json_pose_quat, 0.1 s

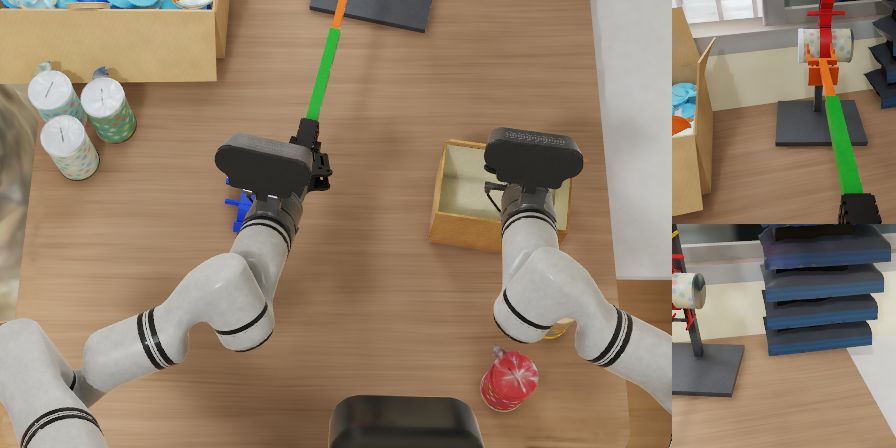R 492 -175 227, 78 -12 -61, -15 -99 0, 12. L 484 94 222, 78 -17 -60, -22 -98 -1, 23. Camera -6 51 1324, 34 0 -94, 1 -100 0
{"right": {"position": [0.492, -0.175, 0.227], "rotation": [0.032, 0.895, -0.067, 0.440], "gripper": 0.012}, "left": {"position": [0.484, 0.094, 0.222], "rotation": [0.046, 0.889, -0.100, 0.444], "gripper": 0.023}}

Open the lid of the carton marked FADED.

{"right": {"position": [0.504, -0.176, 0.230], "rotation": [0.028, 0.920, -0.069, 0.384], "gripper": 0.005}, "left": {"position": [0.507, 0.077, 0.230], "rotation": [0.050, 0.887, -0.104, 0.447], "gripper": 0.000}}
